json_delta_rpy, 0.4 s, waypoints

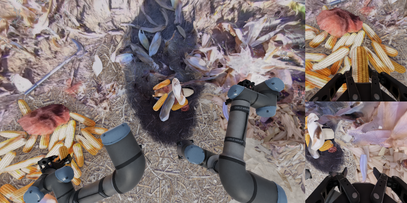R 317 -504 224, -14 13 -98, 0 -99 -14, 87. L 53 642 160, 33 10 -94, 27 -96 0, 52. Camera 214 93 1144, 17 -6 -98, -8 -100 4

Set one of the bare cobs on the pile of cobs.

{"right": {"grip": 1.00}, "left": {"position": {"x": -27.2, "y": 2.1, "z": 0.2}, "rotation": {"roll": 0.3, "pitch": -1.5, "yaw": 4.6}, "grip": 0.14}}
